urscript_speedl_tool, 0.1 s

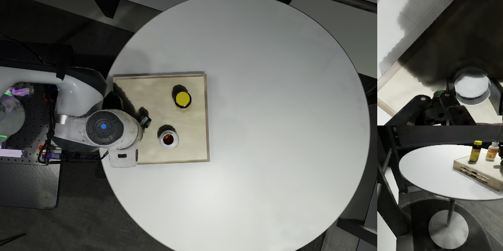R -163 928 36, 0 100 1, 68 0 73, 39. Camera 996, 0 100 7, 100 0 0

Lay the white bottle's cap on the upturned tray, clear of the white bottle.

speedl(in_tool([0.000, -0.004, -0.003, 0.00, -0.02, -0.02]), a=5)
rq_move(237)
